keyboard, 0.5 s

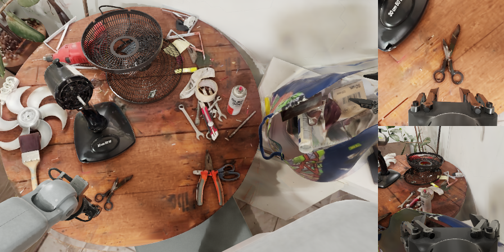R 469 711 396, -65 58 50, 60 -3 80, 89. L -313 1001 114, 4 99 11, 83 3 -55, 43. Camera 1075, 0 93 37, 100 0 0

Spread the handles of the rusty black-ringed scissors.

L> d3 f11 w8 k4 e3 j2 x1
